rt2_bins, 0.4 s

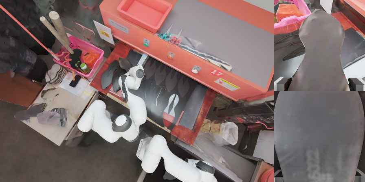R -44 -693 5, 1 0 -100, -66 -75 -1, 75. L 500 234 357, 20 46 -87, 92 -40 0, 78. Camera 125 -51 1540, 20 11 -97, 50 -87 0

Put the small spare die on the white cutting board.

0 128 128 128 128 128 128 143 141 92 126 130 129 119 133
